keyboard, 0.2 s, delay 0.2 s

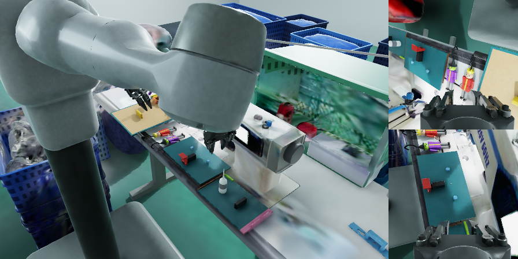R 71 572 704, -2 92 39, 90 -15 40, 37. L -183 591 992, 51 81 -30, -64 58 50, 35. Camera 711, 0 58 82, 100 0 0

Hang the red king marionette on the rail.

R> d7 f7 s13 k2 e5 j1 L> d7 f10 s5 i3 e3 j4
